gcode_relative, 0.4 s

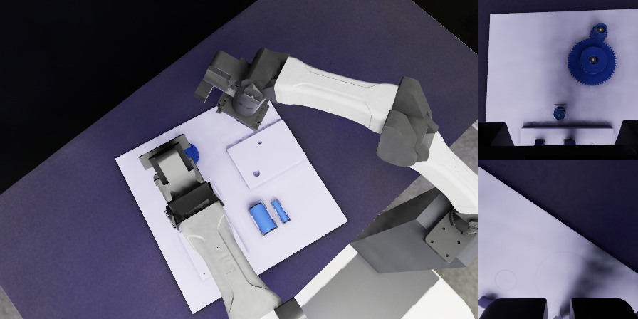R 472 -64 23, 22 7 -97, 35 -94 1, 0. L 428 161 48, 44 -8 -90, -22 -98 -3, 32. Camera 236 198 880, 22 -20 -95, -68 -73 0

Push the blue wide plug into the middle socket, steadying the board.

T1 G91 G1 X-39.8 Y10.7 Z85.2 A3.6 B-5.3 C-4.7 S0.0
T2 G91 G1 X-14.1 Y64.4 Z51.4 A1.9 B4.4 C-7.6 S32.3
